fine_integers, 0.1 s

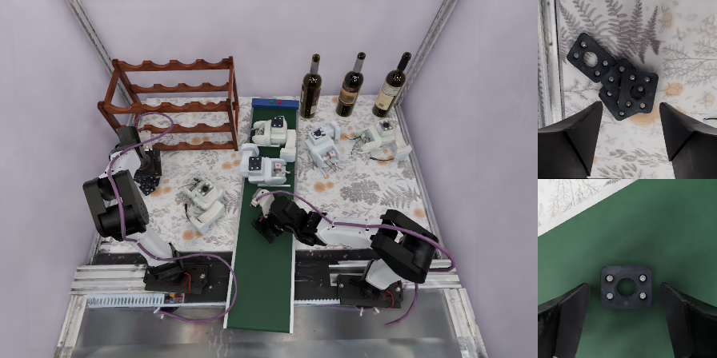R 183 31 53, 37 66 -65, 87 -49 0, 74. L 334 472 62, 40 23 -89, 23 -96 -14, 61. Camera -166 -5 987, 48 4 -88, 7 -100 0
18285,3071,5306,-21835,-12750,-9991,7400,33362,47210,6191,-28605,-2874,-6493,6065

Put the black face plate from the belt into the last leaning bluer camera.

18549,3171,4917,-21822,-12764,-10040,7308,34252,46963,3565,-29016,-671,-6374,5942
